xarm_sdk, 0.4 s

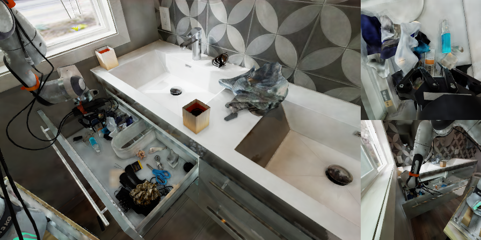R 469 232 -237, -13 -22 -97, -87 49 0, 45. Camera 118 -495 448, 61 36 -71, 46 -89 -6
arm.set_servo_cartesian([468.6, 232.4, -237.0, 179.9, -15.0, -119.4])
arm.set_gripper_position(439)

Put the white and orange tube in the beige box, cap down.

arm.set_servo_cartesian([469.1, 234.2, -239.8, 179.7, -16.1, -119.3])
arm.set_gripper_position(437)
